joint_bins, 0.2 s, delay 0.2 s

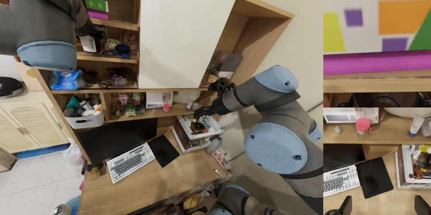R joints -72 -53 -111 -77 82 15, 376 -362 645, 50 1 -87, 1 -100 -1, 87. L joints -98 -90 -73 -45 97 -4, 640 116 883, 88 -1 -47, -1 -100 0, 72. Camera 76 0 971, 72 -33 -61, -29 -94 15

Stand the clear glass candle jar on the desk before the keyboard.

128 128 128 128 128 128 254 128 129 127 128 128 128 90
